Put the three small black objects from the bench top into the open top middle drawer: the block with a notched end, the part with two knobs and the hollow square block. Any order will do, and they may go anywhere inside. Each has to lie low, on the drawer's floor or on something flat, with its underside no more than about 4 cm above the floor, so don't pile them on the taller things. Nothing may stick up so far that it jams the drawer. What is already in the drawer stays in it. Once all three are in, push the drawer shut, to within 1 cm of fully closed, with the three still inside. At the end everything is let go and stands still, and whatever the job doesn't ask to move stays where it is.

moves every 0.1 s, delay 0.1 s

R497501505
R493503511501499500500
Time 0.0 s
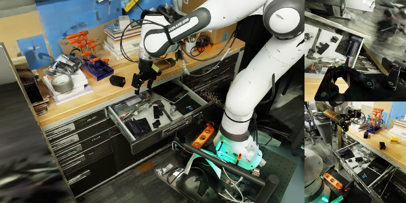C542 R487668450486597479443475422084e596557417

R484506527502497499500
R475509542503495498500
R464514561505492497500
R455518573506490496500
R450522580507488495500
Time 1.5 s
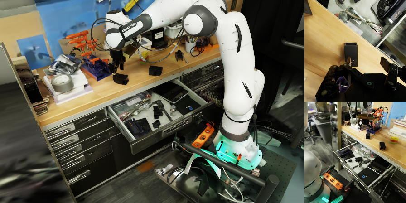C542 R448683511498600499468498405078e546576451

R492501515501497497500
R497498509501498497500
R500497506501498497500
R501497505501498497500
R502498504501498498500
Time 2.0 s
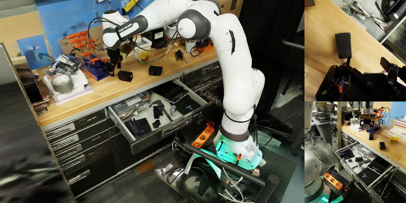C542 R445684515499600499469499405078e542581454

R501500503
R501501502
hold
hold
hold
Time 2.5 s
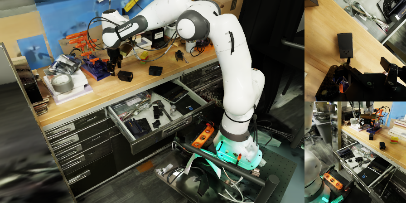C542 R445684516500600500471500404078e542581454

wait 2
R503500504
R507502509
R517505522500498500500
R525508532499497500500
R526513534499497500500
R524518531
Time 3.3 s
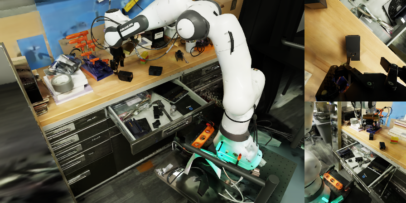C542 R450685523501600501473501404078e542582456

R513528518
R503536508
R497536501
R496532499
R496522498
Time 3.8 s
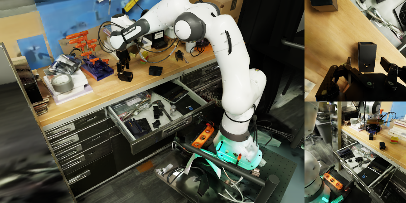C542 R456695529503600500474501403078e542585460

R497514498500500503500
R497507498500500503500
R497504498500500503500
R498503498500500503460
R498503498500500503460
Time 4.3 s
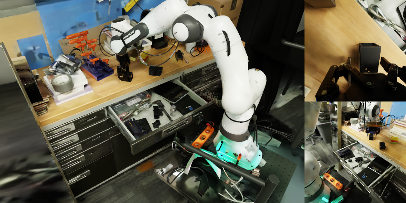C542 R455700529503600500475501403077e540587461

R498503498500500503460
R498503497500500503460
R498502497500501503460
R499502497500501502460
R500497496499501502460
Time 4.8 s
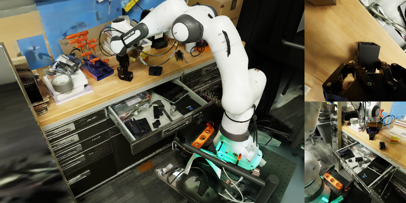C542 R455700530502600501476501403045e540587461

R502492495499501502460
R502480494499501501460
R503468494
R504464494
R506465493
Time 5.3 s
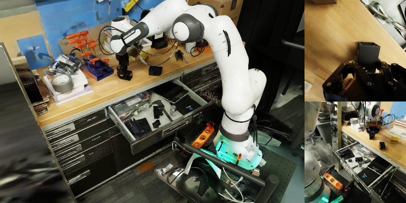C542 R454697530501600502476502403045e541587461

R506474493
R506483492
R506490492
R506493493
R506493493
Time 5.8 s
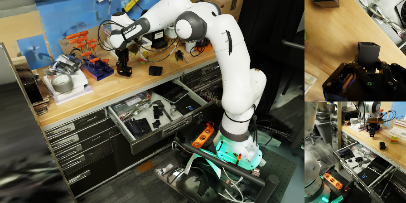C542 R454692530500600502476502403045e543584459

R506492494
R505492494
R503493496
R502495497
R501499499
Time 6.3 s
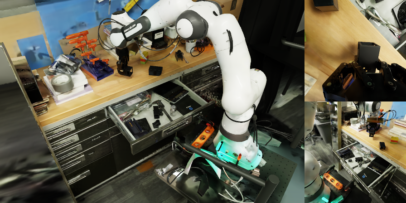C542 R455690529501600500475500403045e543583459

hold
R500502500
hold
hold
R498500501
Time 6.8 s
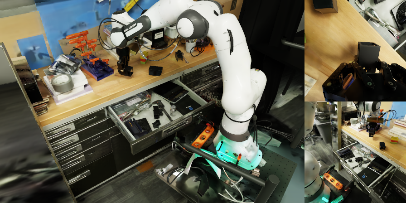C542 R456690528501600500475500403045e544582458

R498500501
R498500502
R498500502
R499500502
R498500502
R498500502
R498500502
R498500502
R498500502
R498500501
R505500500
R512501499500501501490
R531501494500504500490
R550501488500506500490
R573499481500510500490
R588497476500513500490
R598495471500517500490
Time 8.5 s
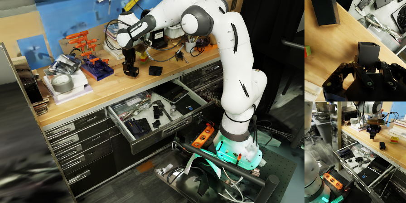C542 R467691529501600500468500405045e549577457

R602495467500519500490
R601498465500520501490
R600501464500521501490
R597506465500521502490
R595510466501521502490
